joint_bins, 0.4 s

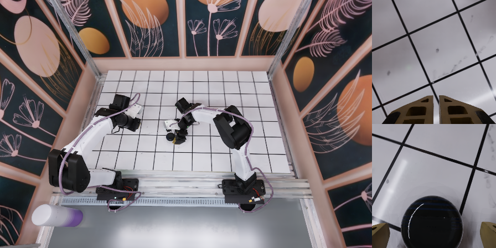R joints 41 118 77 -33 -39 -64, 260 48 38, -24 62 -75, 94 34 -1, 76. L joints -13 74 54 -46 5 11, 285 225 121, 37 -17 -91, -43 -90 0, 0. Camera -186 -53 947, 49 2 -87, 1 -100 -2

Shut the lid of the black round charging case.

117 111 146 83 125 114 211 128 128 128 128 128 128 0
